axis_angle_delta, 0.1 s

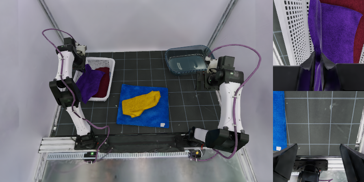R 238 -353 240, 49 0 -87, 0 -100 1, 86. L 444 376 161, 38 -5 -92, -10 -99 2, 9. Camera -179 24 954, 50 0 -87, -2 -100 -1

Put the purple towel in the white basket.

right position: 0.0 0.0 0.0; rotation: 0.11 0.38 0.92 0.1
left position: 3.7 0.3 -4.2; rotation: -0.10 -0.98 -0.18 5.2; gripper: 0.0
